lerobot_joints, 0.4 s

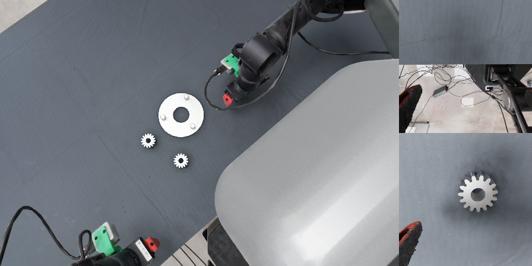R joints 17 140 -48 -26 -91 96, 302 -171 64, 0 0 -100, -7 -100 0, 97. L joints -32 109 -18 4 88 -89, 157 292 172, -13 -4 -99, -1 -100 4, 97. Camera 201 80 779, 13 -11 -98, -65 -76 0
{"right_j1.pos": 16.6, "right_j2.pos": 139.6, "right_j3.pos": -48.3, "right_j4.pos": -25.8, "right_j5.pos": -91.1, "right_j6.pos": 96.3, "right_grip.pos": 99, "left_j1.pos": -31.9, "left_j2.pos": 108.6, "left_j3.pos": -18.3, "left_j4.pos": 4.1, "left_j5.pos": 87.8, "left_j6.pos": -88.8, "left_grip.pos": 100}

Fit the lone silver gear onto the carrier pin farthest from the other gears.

{"right_j1.pos": 16.6, "right_j2.pos": 139.6, "right_j3.pos": -49.5, "right_j4.pos": -25.9, "right_j5.pos": -90.6, "right_j6.pos": 95.8, "right_grip.pos": 66, "left_j1.pos": -31.9, "left_j2.pos": 108.6, "left_j3.pos": -18.3, "left_j4.pos": 4.1, "left_j5.pos": 87.8, "left_j6.pos": -88.8, "left_grip.pos": 100}
